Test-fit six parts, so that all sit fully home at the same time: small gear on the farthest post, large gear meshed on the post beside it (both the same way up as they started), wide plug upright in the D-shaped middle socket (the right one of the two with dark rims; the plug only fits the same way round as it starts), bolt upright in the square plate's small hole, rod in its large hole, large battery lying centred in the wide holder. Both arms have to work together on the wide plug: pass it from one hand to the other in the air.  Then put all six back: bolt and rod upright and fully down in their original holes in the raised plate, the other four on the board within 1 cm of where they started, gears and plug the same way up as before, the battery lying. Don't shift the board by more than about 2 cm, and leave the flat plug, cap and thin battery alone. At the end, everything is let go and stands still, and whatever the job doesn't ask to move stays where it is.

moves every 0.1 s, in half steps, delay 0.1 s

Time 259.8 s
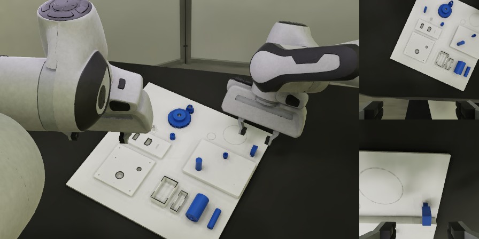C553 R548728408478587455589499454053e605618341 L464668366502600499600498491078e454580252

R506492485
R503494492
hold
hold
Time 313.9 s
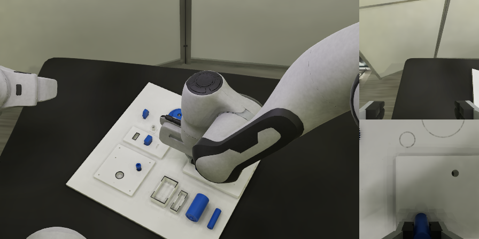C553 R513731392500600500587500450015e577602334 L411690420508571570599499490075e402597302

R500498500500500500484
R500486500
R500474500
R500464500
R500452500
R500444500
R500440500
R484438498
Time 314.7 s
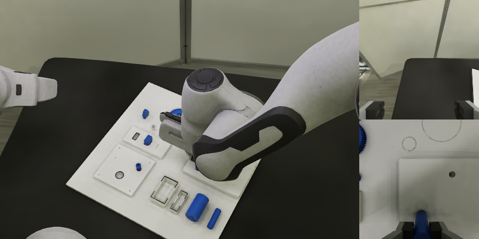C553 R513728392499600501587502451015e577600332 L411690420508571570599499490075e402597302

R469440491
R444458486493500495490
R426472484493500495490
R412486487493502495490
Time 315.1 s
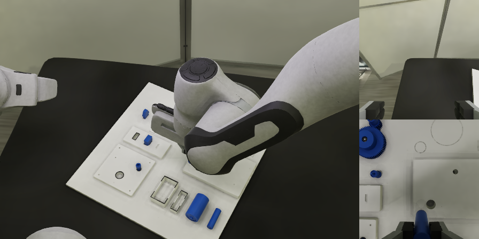C553 R507721392498600503588503452015e576597330 L411690420508571570599499490075e402597302

R402494488494504497490
R398500489494506497490
R397504493492506497490
R427508498492506497490
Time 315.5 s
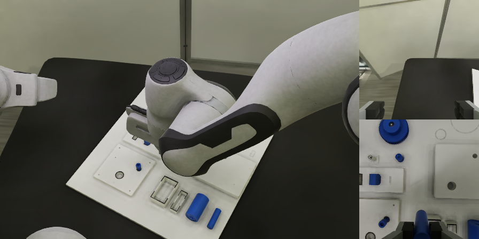C553 R493718390499600503588503453015e570599330 L411690420507571570599499490075e402597302

R428508502492506497490
R424510504494506497490
R412508502494506497490
R430508502494506497490
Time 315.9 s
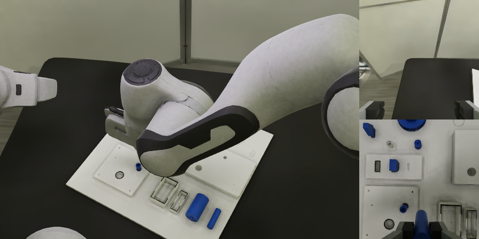C553 R482718389498600503588503453015e565602332 L411690420507571570599499490075e402597302

R430514500494506497490
R436518503494506497490
R438522505496506496490
R442522504496506496490
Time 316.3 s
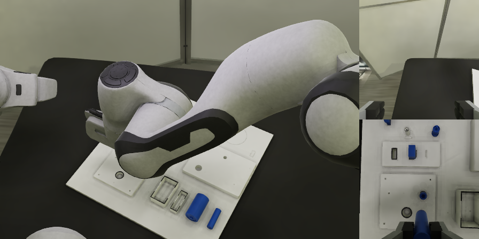C553 R472719387498600502588503453015e560606334 L411690420507571570599499490075e402597302

R454518505495506494490
R471522507495504494490
R485524508497504494490
R493528509497504494490
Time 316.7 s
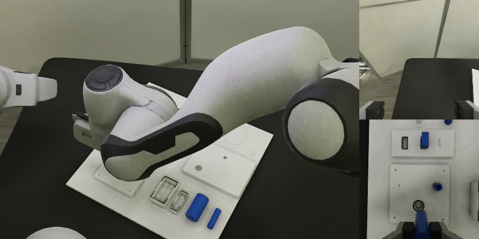C553 R466722387498600501588503452015e555610335 L411690420507571570599499490075e402597302

R497528508498504496490
R495526507498504496490
R493524507
R493524507
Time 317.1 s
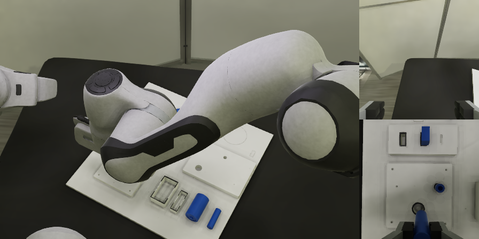C553 R466725387498600500588502452015e555613337 L411690420507571570599499490075e402597302

R491518507
R491512507
R491508507
R493504507
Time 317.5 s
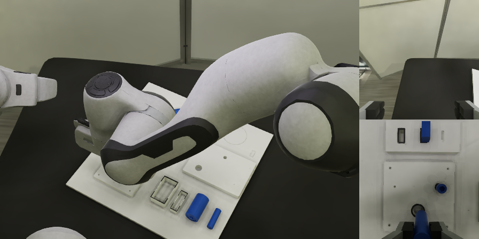C553 R466727387499600500588501452015e554614337 L411690420507571570599499490075e402597302

R493504507
R495504507
R496504504
hold
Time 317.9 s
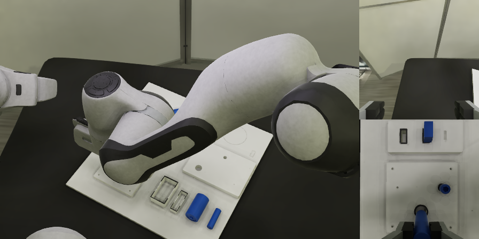C553 R465727388498600500587502451015e553615338 L411690420507571570599499490075e402597302

hold
hold
R502498498
R502498498
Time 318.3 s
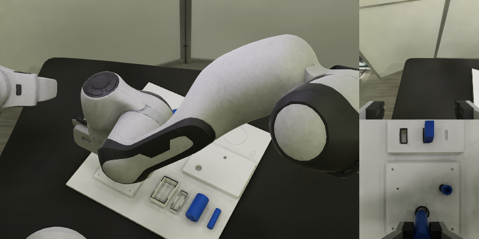C553 R464728388499600500587501451015e553616338 L411690420507571570599499490075e402597302

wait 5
R502502500
R502504500
R502506500
R502508500
R502508500
R502508500
R502506500
R502506500
R502506500
hold
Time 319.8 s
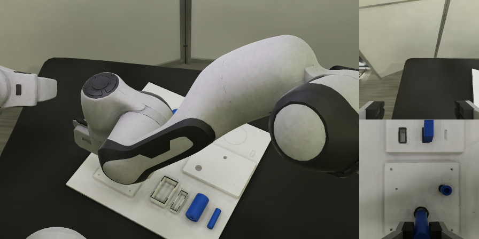C553 R465729388500600500587500451015e553616338 L411690420507571570599499490075e402597302

hold
hold
hold
R498498500
R496498500
R496498500
R496498500
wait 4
